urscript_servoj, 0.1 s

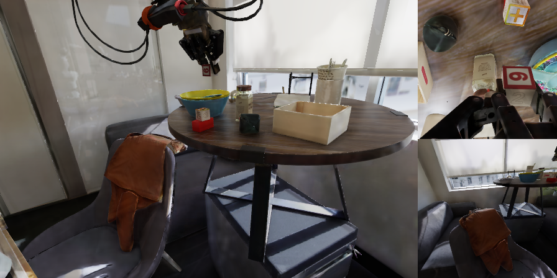R joints 24 -16 -49 -119 -6 133 -15, 543 -280 163, 44 -7 -90, 15 99 -1, 30. Camera 73 -610 186, 75 56 -36, 58 -81 -5
servoj([0.4178, -0.2813, -0.8612, -2.0703, -0.1071, 2.3280, -0.2595])
rq_move(169)

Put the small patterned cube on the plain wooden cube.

servoj([0.3642, -0.3738, -0.8183, -2.2248, -0.1713, 2.4049, -0.2315])
rq_move(255)
